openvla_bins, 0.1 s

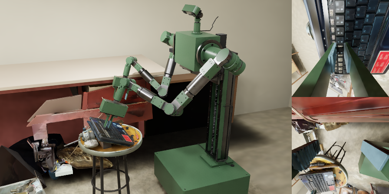R -192 1 2278, -26 94 23, 89 14 43, 86. L -234 170 1841, -38 91 19, 84 25 48, 15. Camera 909, 0 -94 -34

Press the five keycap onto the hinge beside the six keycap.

128 128 128 128 128 128 255 127 130 128 129 128 127 0
